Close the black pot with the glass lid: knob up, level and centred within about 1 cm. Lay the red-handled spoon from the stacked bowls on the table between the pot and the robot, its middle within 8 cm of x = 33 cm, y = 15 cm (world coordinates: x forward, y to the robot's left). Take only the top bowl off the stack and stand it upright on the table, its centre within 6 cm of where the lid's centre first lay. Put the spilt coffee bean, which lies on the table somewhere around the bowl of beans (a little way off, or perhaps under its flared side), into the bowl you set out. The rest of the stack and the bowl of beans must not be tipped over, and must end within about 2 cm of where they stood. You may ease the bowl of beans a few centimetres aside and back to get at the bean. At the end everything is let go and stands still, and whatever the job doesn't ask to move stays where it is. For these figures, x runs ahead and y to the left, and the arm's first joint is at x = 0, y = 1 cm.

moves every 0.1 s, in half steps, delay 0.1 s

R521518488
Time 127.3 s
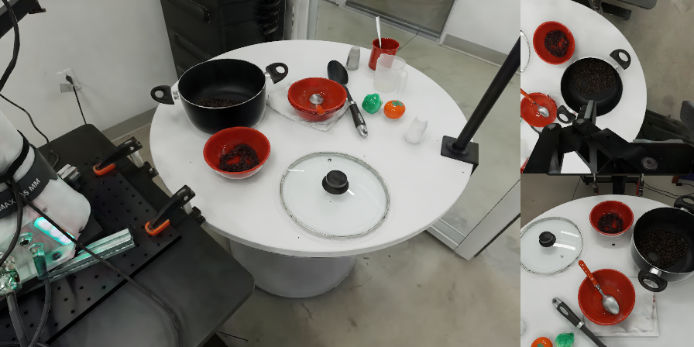C549 R435514423497600496412499548088e396446313

R543534474500498500500
R551540470
R565548463
R571550459503494495500
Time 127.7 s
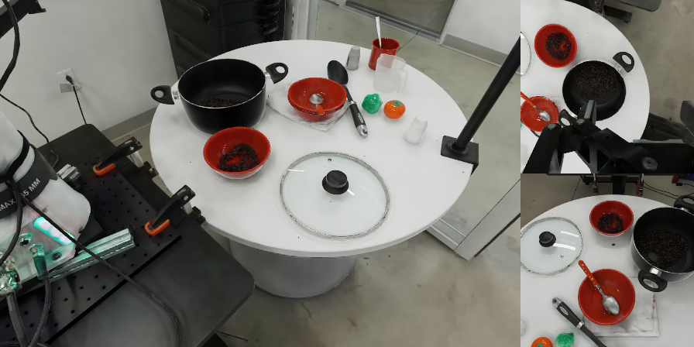C549 R439518420495600494412499548088e396446313

R576552456503494495500
R558538463503494495500
R558538460505494496500
R561540460506494495500
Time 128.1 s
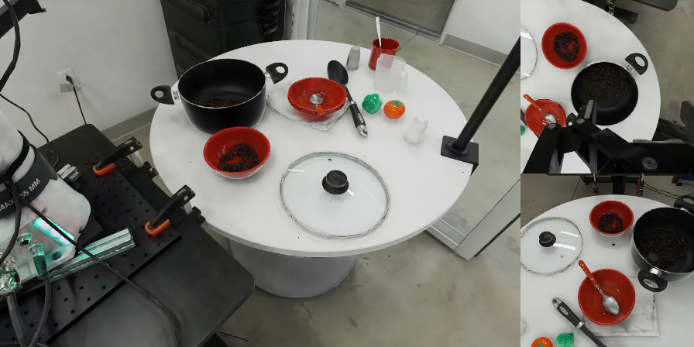C549 R448526415495600494412498547088e397446312

R570546454505494493500
R557536462505494493500
R558538460503494495500
R561540460503494495500
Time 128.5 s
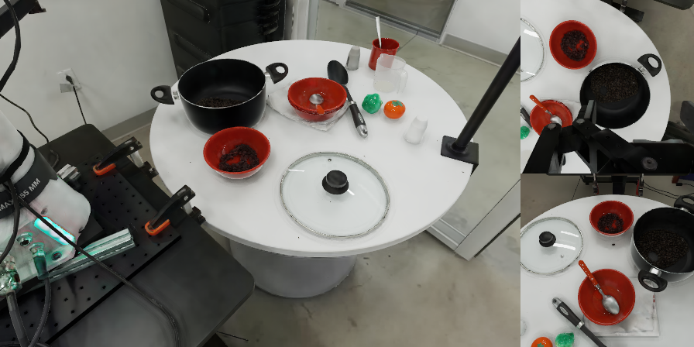C549 R456533410495600495411498546088e398446312

R568546455503494495500
R557536465503494495500
R560540464503494495500
R563544466503494495500
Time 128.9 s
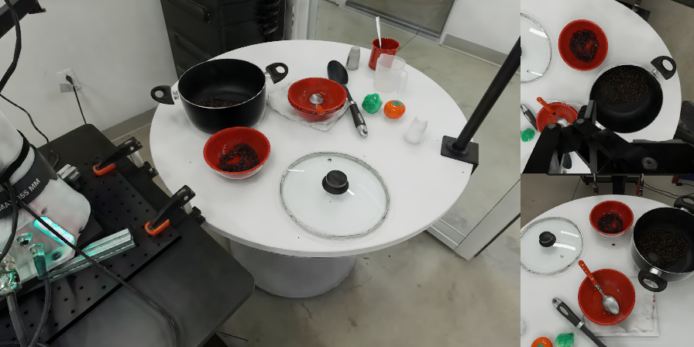C549 R464539405496600496410498545088e398446311

R572552461502494494500
R559542468501494496500
R562544468501494496500
R565546468502494497500
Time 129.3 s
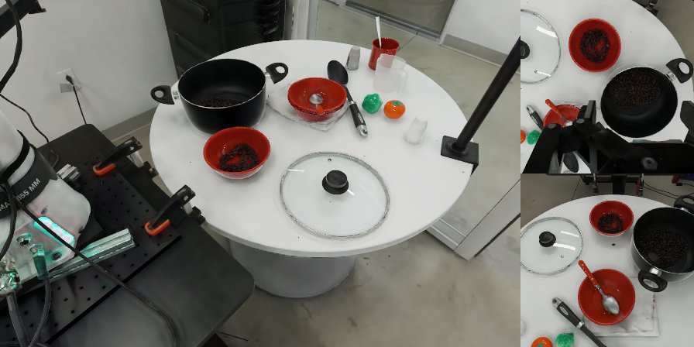C549 R472546399497600497410498543088e400445312

R574552462502494497500
R560542467502494497500
R563544466501494496500
R566546466501494496500
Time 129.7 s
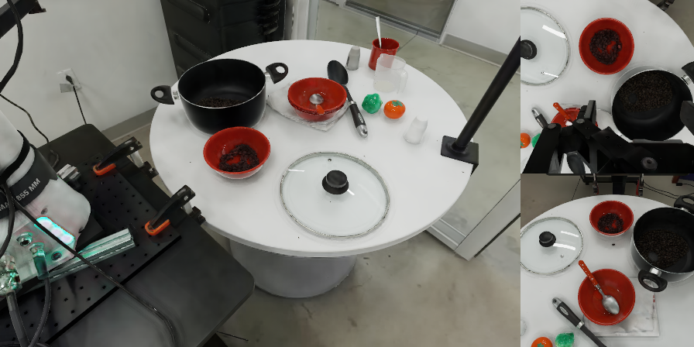C549 R480552395496600497409498542088e404445315

R573550463501494496500
R559540468501494496500
R563544466501494496500
R566546466501494496500
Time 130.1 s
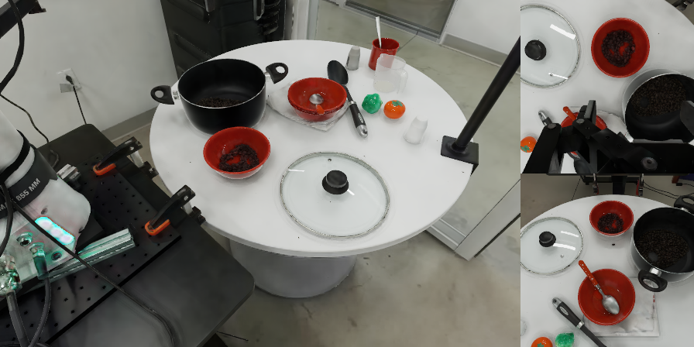C549 R488559390497600498409498541088e408445318

R575552460501494496500
R560542467501494496500
R564546465501494496500
R569546465501494496500
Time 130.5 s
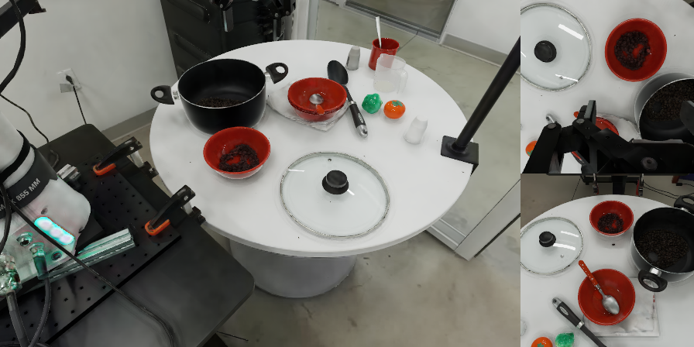C549 R496566385497600498408498540088e413445321

R577550461501492496500
R564540469500494497500
R568542470501494498500
R574542472501494498500
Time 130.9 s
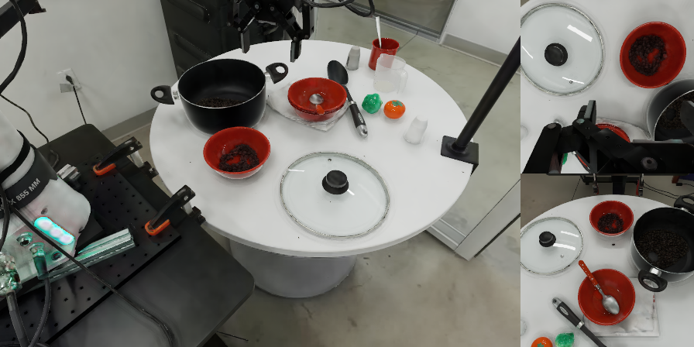C549 R503573379498600498408499538088e418446325

R584548469502494497500
R571538477
R572542475
R573546476504496498500
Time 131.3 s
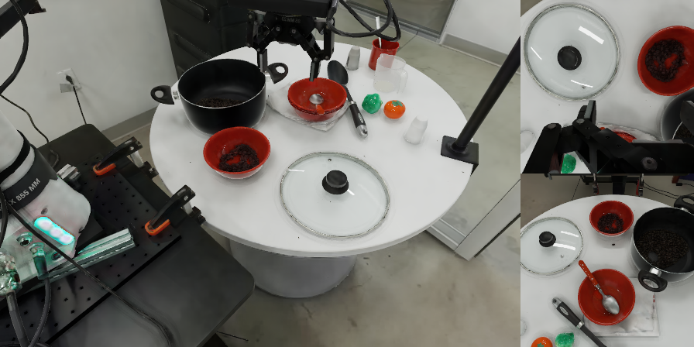C549 R511579373498600498407499536088e425448329

R581550472504494498500
R569540475
R573544473
R577546474
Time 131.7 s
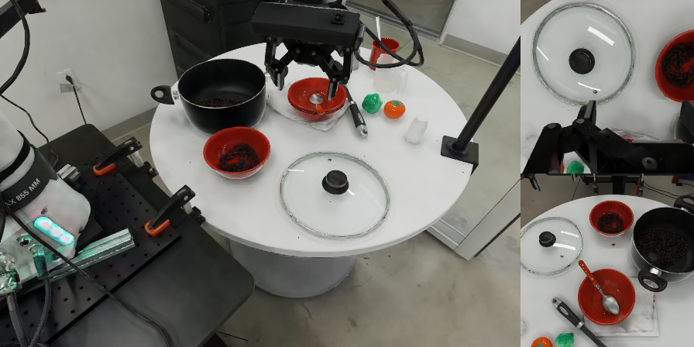C549 R519586369498600499406499535088e432451333

R585550470502496497500
R572540475
R570544474
R567542479502494497500
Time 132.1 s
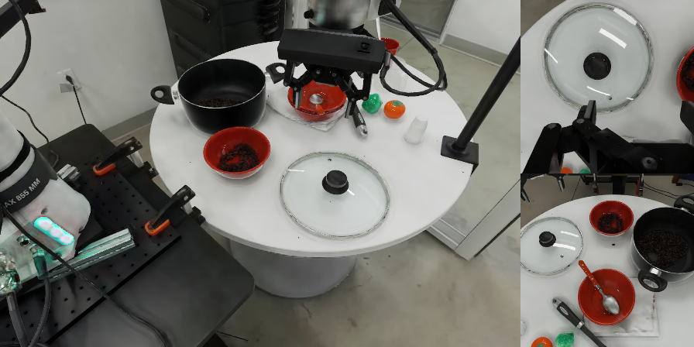C549 R527593364498600499406499534088e440454336

R563540481502494497500
R559538483502496497500
R554532487
R543522494
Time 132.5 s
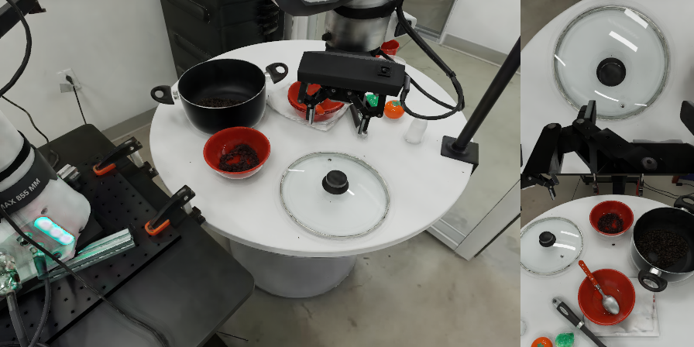C549 R533598360498600498405499533088e446458339

R533520502
R527518507504496498500
R523518509505496496500
R521518508505498496500
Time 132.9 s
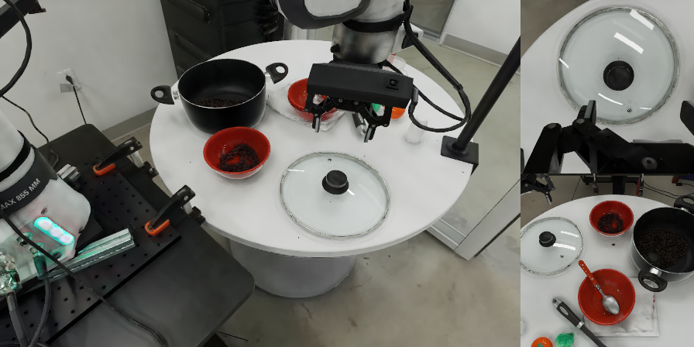C549 R536602359498600498405499532088e450461340

R521520505
R521520505
R521514505
R521508505
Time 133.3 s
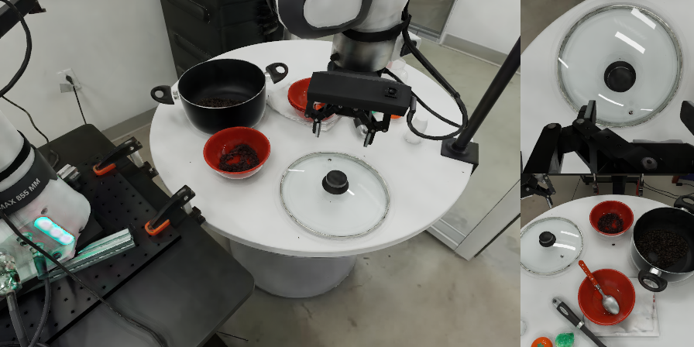C549 R536605358499600498405499532088e451462341

R520502507
R519500508
R519498508
R517498507
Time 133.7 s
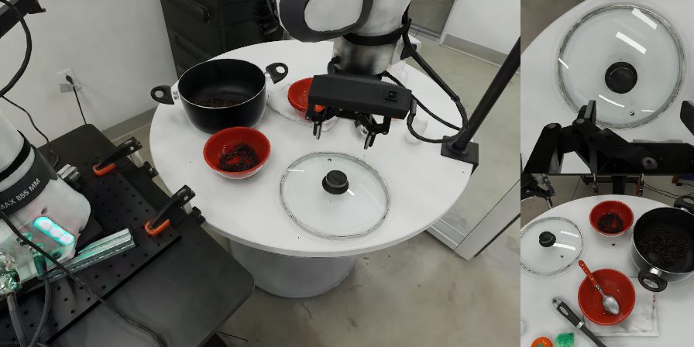C549 R537606358499600498405499532088e452463341

R515500506
R510502503
R504502501
hold
